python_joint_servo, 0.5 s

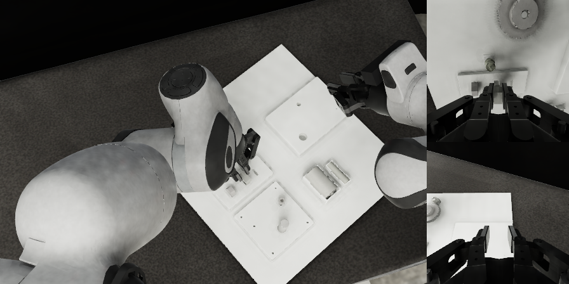R joints -87 35 60 -151 -29 196 -76, 531 -328 136, 63 29 -72, 39 -92 -2, 27. L joints -12 30 -22 -121 -12 147 -88, 451 -103 53, -18 -24 -95, 39 -91 16, 12. Camera 163 41 1033, 34 -11 -93, -30 -95 0
right.servo_j([-1.510, 0.619, 1.052, -2.644, -0.501, 3.423, -1.331])
right.gripper.move(0.027)
left.servo_j([-0.202, 0.524, -0.389, -2.115, -0.211, 2.570, -1.534])
left.gripper.move(0.012)

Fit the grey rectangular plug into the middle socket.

right.servo_j([-1.509, 0.606, 1.055, -2.648, -0.496, 3.423, -1.327])
left.servo_j([-0.201, 0.526, -0.389, -2.109, -0.210, 2.562, -1.535])
left.gripper.move(0.000)
